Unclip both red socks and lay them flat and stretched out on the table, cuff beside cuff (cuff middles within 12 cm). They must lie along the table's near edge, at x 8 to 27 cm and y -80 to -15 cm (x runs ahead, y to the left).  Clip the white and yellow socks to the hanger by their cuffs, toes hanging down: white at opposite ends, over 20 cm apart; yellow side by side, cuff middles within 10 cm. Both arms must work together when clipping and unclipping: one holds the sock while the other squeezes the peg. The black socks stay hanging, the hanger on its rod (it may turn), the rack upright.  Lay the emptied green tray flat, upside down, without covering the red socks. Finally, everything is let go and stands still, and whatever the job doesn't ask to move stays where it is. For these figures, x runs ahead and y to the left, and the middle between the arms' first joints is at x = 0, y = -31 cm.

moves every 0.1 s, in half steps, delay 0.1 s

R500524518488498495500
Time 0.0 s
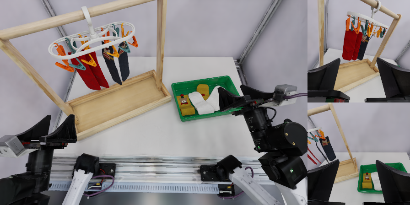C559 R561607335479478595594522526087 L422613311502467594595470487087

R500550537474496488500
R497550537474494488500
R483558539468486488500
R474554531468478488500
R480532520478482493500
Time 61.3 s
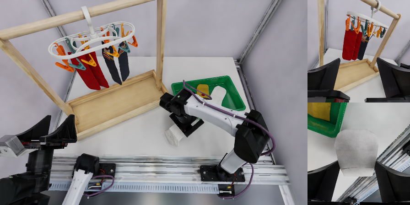C559 R537692330532594511551492414078 L422613311502467594595470487087

R578520493489528518500
R574522494490524519500
R566528493490518519500
R561534494493516519500
R553538494493512519500
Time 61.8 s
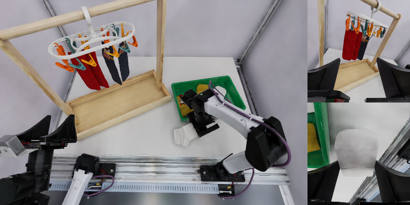C559 R554698330526596500532491406078 L422613311502467594595470487087

R549540495496510520500
R540538497497506518500
R536538498499504517500
R518524500500498516500
R514522501501498513500
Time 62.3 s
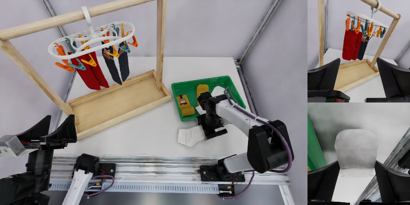C559 R564707330520598495523491403078 L422613311502467594595470487087

R510520499501496513500
R513522497499498511500
R510516494498498510500
R506514495497496508500
R505514493497496508500
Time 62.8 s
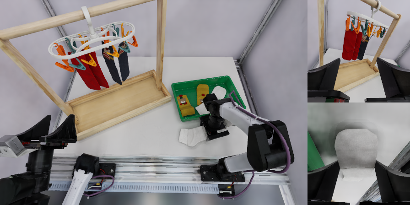C559 R566711331517599497522493403078 L422613311502467594595470487087

R508516491497498508500
R508518488494498508500
R508518488494498508500
R505516490494498508500
R504512489494498505500
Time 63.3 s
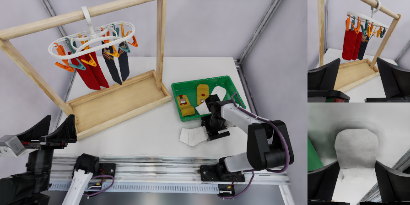C559 R568714331515599497521494403078 L422613311502467594595470487087

R501508489494496505500
R499504490494496505500
R499504487494496505500
R499502487494498505500
R498502486494498505500
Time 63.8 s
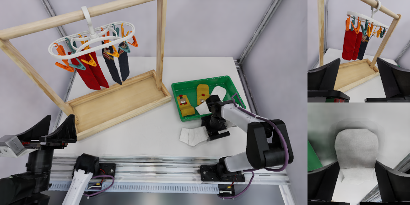C559 R568714331514599498522495403078 L422613311502467594595470487087

R499502487494498505500
R498502489494498502500
R499500490
R499500493
R499500493
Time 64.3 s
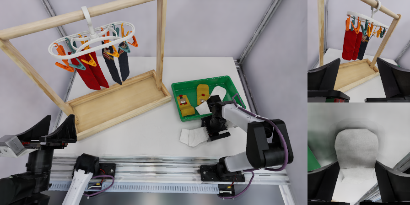C559 R568715330513599496523493403078 L422613311502467594595470487087

R500500494
R500500494
R502500496
R502500496
R502500496
R499500496
R500500497497500500514
R502500496497500500509
R502500496497500500508
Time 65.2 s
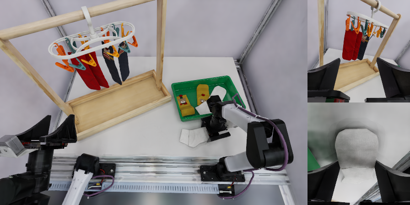C559 R568715329513599495523492403085 L422613311502467594595470487087

hold
hold
hold
R500478503
R500456503
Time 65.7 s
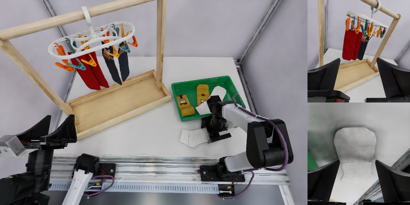C559 R568714329513599494523492403086 L422613311502467594595470487087

R493438504505500509500
R483426517514500517500
R471424525522500528500
R468428525523502536500
R463432524523502541500
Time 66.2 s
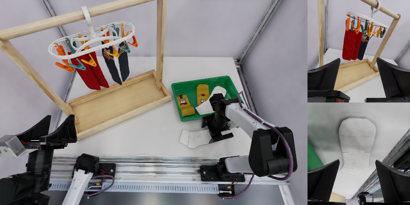C559 R566706327504600494523494403086 L422613311502467594595470487087

R460434524525500544500
R465446527526456533500
R475458529528412523500
R484470530530376511500
R491480529532358507500
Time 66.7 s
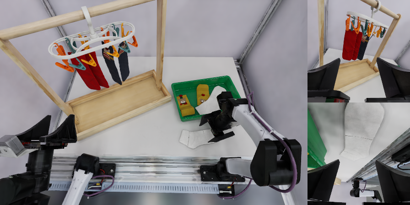C559 R563700327488599499540504409086 L422613311502467594595470487087

R494486527534350502500
R495486528535346504500
R496486532538344504500
R497486537538344504500
R496486538538344504500
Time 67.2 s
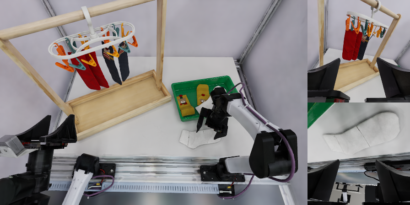C559 R562699326487599497598512482086 L422613311502467594595470487087

R496486541538344504500
R496488541538344504500
R494488542538344504500
R494486542538344504500
R494486542539344506500
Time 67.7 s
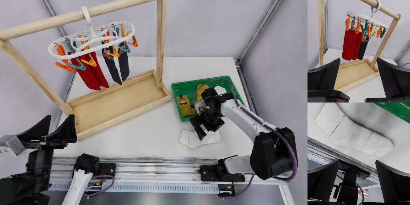C559 R562699326488599495579513560086 L422613311502467594595470487087

R472488538541388517500
R448496529539430530500
R424500526535466544500
R406500529536482554500
R418494534531490545500
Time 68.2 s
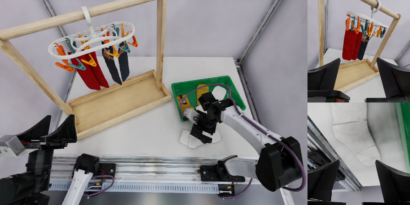C559 R558700326480598500535507593086 L422613311502467594595470487087

R417490535529494546500
R419486538528498545500
R420488533525500544500
R433482532523500538500
R437480534523502536500
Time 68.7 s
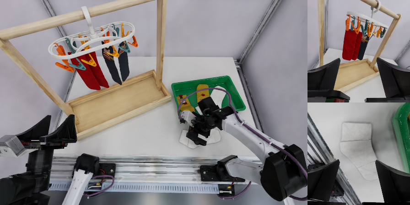C559 R548702326462592507531506595086 L422613311502467594595470487087

R441478533522502534500
R443480529520500533500
R444478530522500531500
R445476532521500530500
R446476529521500530500
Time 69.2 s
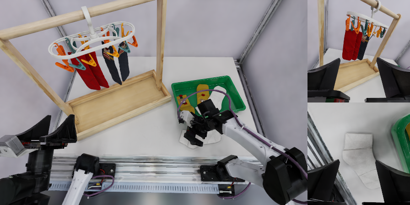C559 R544703326454588511532505595086 L422613311502467594595470487087

R447474530521500530500
R453476528519500528500
R460474530518500524500
R462472530518498521500
R465472530517498520500
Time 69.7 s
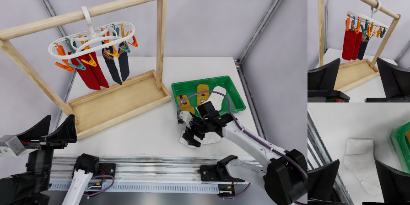C559 R541704326449585513532505594086 L422613311502467594595470487087

R468472528516498518500
R470472526516498518500
R471476525515498514500
R479480521512498511500
R485488516508498506500
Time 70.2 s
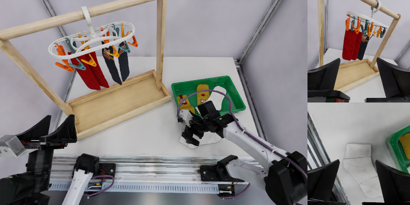C559 R538701328445582516532503595086 L422613311502467594595470487087

R494494511505500503500
R498496507
R501498504
hold
hold
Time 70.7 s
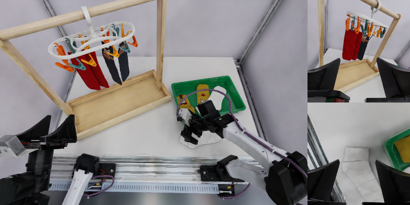C559 R537700330442580518531501595086 L422613311502467594595470487087

hold
R499510496500504494500
R498520491501506489500
R498530491501506489500
R506540495499508487500
R511540501501508489500
R510538505501508492500
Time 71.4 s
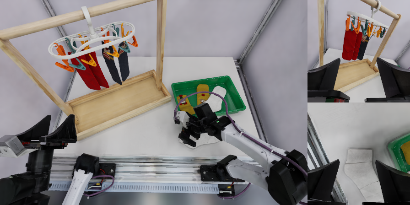C559 R535703328445581518532500595086 L422613311502467594595470487087

R510536505502506493500
R510530505500504494500
R508528503500504494500
R507528505500504494500
R508532503499504493500
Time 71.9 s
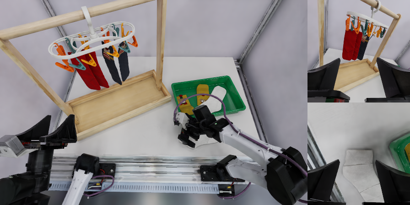C559 R535707328445581519532499595086 L422613311502467594595470487087

R510532502499504493500
R510524502499502493500
R508518501500502494500
R508516501500502494500
R508516501499502493500
